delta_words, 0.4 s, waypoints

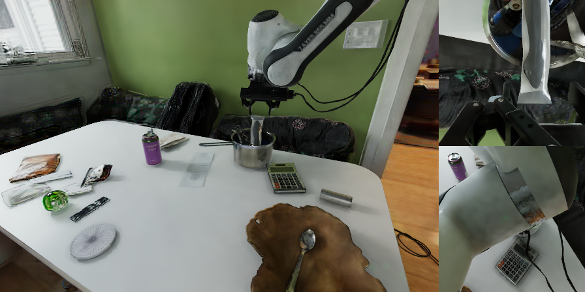R 146 246 793, 7 89 45, -97 -3 23, 67. Camera 441, -2 43 90, 100 4 0

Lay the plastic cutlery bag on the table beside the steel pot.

R right 4 down 75 away 59 tipaway 1 cw 1 tipright 1 open 1
